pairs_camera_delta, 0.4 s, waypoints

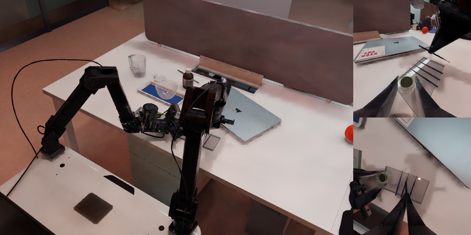R 125 40 1323, -10 50 86, 97 25 -3, 3. L 48 41 1385, 96 4 28, 20 62 -76, 35. Camera 940, 0 -78 -63

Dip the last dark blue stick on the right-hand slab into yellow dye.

R: position x=-45 y=-46 z=+7 rotation rx=+36.3 ry=-23.2 rz=-14.1 grip=-3 | L: position x=+0 y=+0 z=+0 rotation rx=+0.1 ry=+0.0 rz=+0.0 grip=-9
